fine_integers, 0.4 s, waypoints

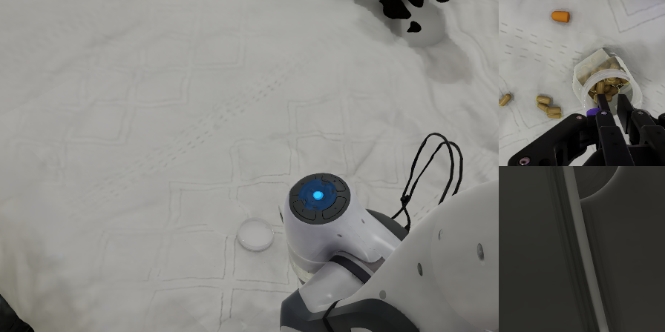R 534 -111 129, 3 -18 -98, -43 89 -18, 14. Camera 268 243 1011, 49 -37 -79, -61 -80 0
53410,-11072,12869,6914,-30385,2891,1449

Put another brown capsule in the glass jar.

61878,-20840,14800,-341,-31267,1172,1532
